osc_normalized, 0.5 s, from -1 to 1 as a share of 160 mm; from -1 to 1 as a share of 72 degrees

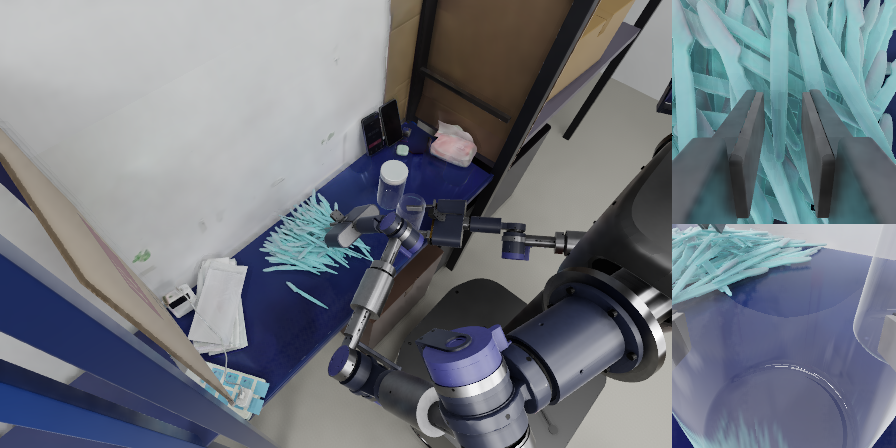R 434 -25 60, 83 48 -27, 50 -87 0, 84. L 583 169 61, 64 4 -76, 5 -100 -1, 17. Camera 85 635 1160, 38 -38 -84, -70 -71 0

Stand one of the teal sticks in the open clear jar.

[-0.003, 0.002, 0.000, 0.000, 0.000, 0.000, -0.78, -0.004, 0.000, -0.015, 0.000, 0.000, 0.000, 1.00]
